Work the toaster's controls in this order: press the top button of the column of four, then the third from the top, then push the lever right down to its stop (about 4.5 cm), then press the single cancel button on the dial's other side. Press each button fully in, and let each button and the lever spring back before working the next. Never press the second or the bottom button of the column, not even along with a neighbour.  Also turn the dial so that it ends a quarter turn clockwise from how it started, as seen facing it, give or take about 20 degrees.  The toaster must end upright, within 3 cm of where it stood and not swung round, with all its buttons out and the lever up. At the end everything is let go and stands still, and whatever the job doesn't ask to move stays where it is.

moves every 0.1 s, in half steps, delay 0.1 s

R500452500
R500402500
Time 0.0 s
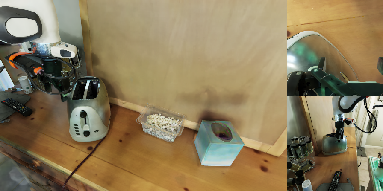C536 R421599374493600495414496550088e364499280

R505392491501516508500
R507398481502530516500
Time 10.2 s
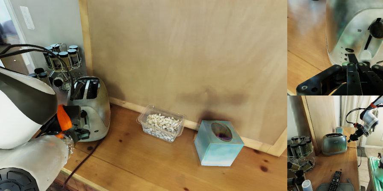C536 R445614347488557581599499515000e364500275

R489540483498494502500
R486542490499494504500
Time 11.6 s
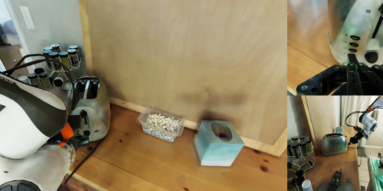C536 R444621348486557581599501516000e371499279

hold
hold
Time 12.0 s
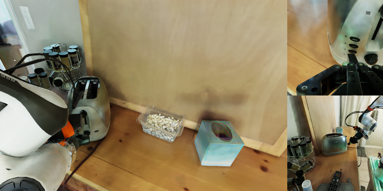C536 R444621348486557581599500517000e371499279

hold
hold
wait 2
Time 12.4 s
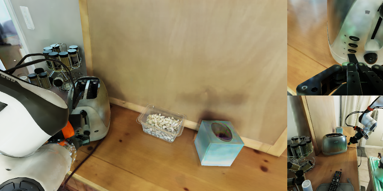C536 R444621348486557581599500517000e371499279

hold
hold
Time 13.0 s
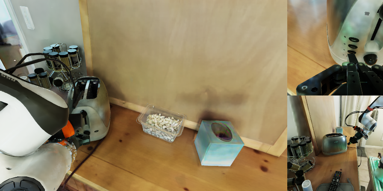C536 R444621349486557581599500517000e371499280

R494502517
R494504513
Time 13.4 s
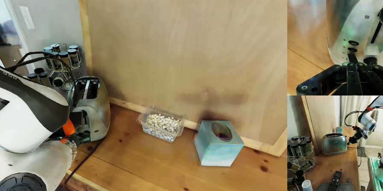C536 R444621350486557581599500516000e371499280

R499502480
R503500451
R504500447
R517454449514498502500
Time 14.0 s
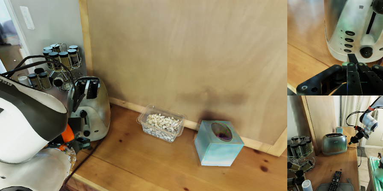C536 R446620345488555582599501514000e371499279

R539348488545496505500
R529346504546494507500
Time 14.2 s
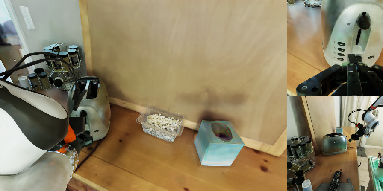C536 R450610344487546588599500514000e371499278

R521348517548496509500
R508390541535496507500
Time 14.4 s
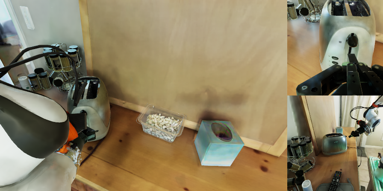C536 R453600345486536592599499515000e371499277

R496432557521498507500
R487478552511496504500
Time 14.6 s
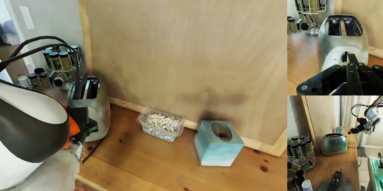C536 R455592347486528595599499515000e371499277

R484504543505496505500
R487526522
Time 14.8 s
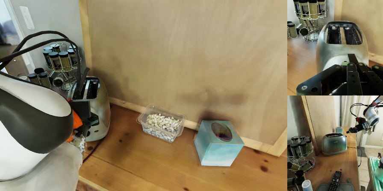C536 R454590352485525595599499516000e371499277

R491544507
R494558501
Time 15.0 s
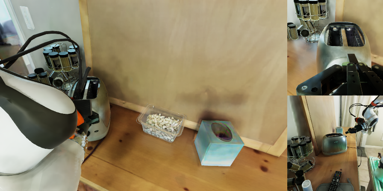C536 R453592354484525595599500517000e373499278

R496564499
R495560497
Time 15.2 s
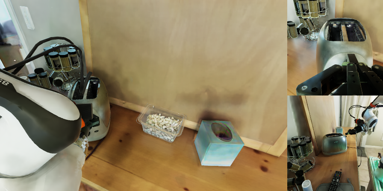C536 R453595354484525595599501516000e376499280

R493552497
R493548497
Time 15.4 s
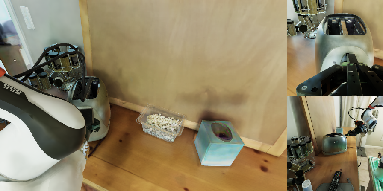C536 R454599354485525596599501516000e379499282

R493542497
R493538497
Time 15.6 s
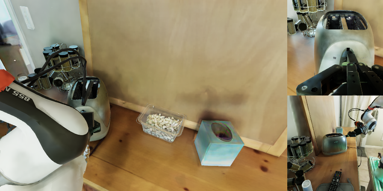C536 R454602354485525596599501515000e381499284

R493534497
R493532497
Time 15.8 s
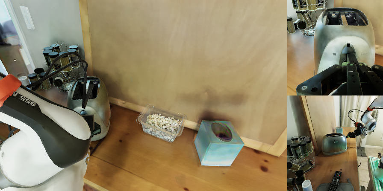C536 R454604354485525596599501515000e383499285

R493532497
R493528497
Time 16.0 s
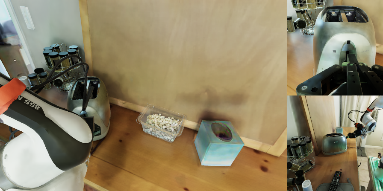C536 R454605354486525596599501515000e384499286

R493522497
R493518497
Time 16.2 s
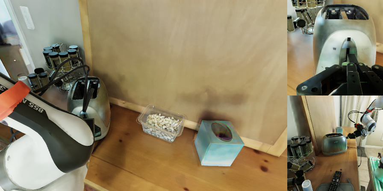C536 R454606354486525596599501515000e385499287

R493514497
R493512497
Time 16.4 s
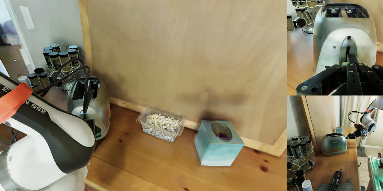C536 R454607354485525596599501515000e386500287

R493512497
R493512497
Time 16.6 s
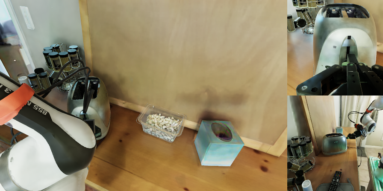C536 R453607354485524596599500515000e387500288

R493512497
R493512497
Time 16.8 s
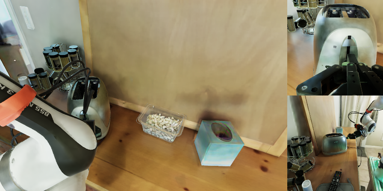C536 R453607354484523596599500516000e387500288

R493512497
R493512497
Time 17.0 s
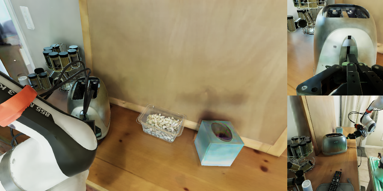C536 R453607354484523596599500516000e387500288

R493512497
R493512497
R493512497
R493470495
R495430493
R497404482
R500386470
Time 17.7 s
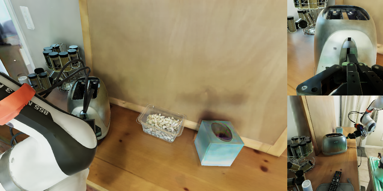C536 R453605354483523596599500517000e386500287

R520424455490502497500
R540470442479504495500
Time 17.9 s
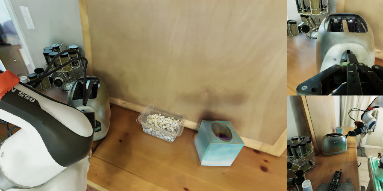C536 R454598353482523596598500519000e381499283

R537498450479504497500
R534530467480504499500
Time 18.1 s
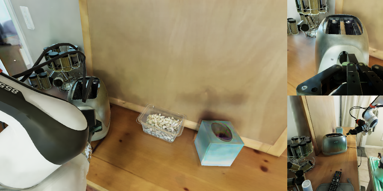C536 R456596349483527595598499518000e379499281

R531552479480502499500
R534576483478502499500
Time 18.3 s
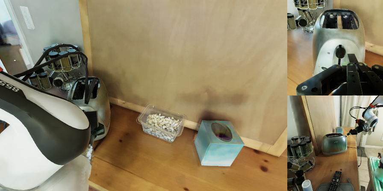C536 R458599347484531594599500517000e380499282

R529564488481500497500
R525570494481500497500
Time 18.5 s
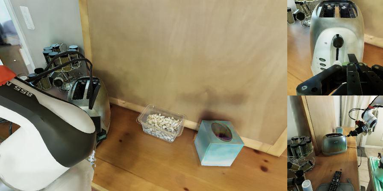C536 R460605346484535592599501516000e383499284

R522570499481500495500
R520568501481502495500
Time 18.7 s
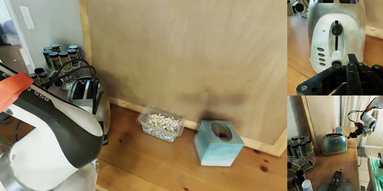C536 R460611345483540590598502517000e387500288

R521556503485502494500
R520544511491504495500
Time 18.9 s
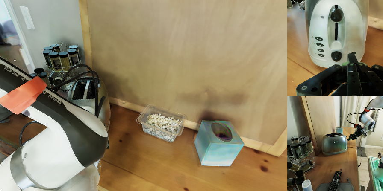C536 R461617345483544588598502518000e390501290

R518532515495504495500
R516522516497504496500
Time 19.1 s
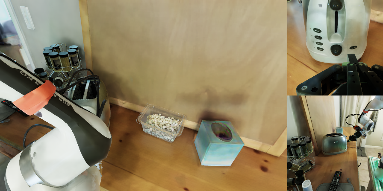C536 R461621345483546587598502518000e393501293

R516516516
R516504516499504496500
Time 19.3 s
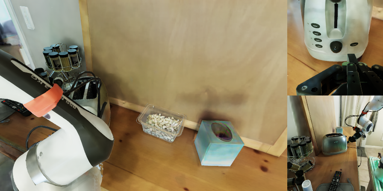C536 R460624346483547587598502519000e395502295

R515494520501504496500
R515488522501506496500
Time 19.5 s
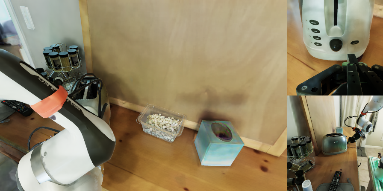C536 R460626347482547586598502519000e396503296

R514484524501506496500
R514484524501506496500
